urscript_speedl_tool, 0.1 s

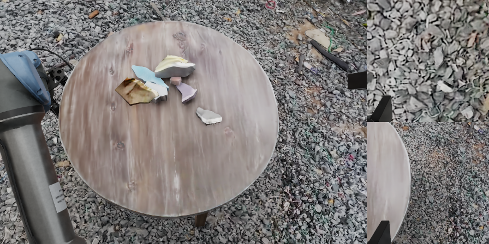R 392 554 369, -2 88 47, 100 1 3, 88. L -428 1232 657, 0 100 -1, 72 -1 -69, 87. Camera 1409, 5 89 45, 100 -6 0

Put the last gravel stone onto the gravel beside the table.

halt
